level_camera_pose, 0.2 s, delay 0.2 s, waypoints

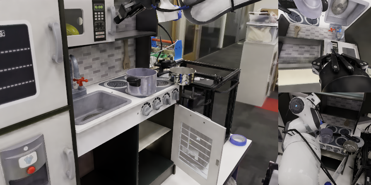R -69 75 873, -72 57 39, -47 0 -88, 0. Camera 886, 0 36 93, 100 -1 0
R483519468428557539453500412000

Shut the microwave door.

R476518476427557537455500411000
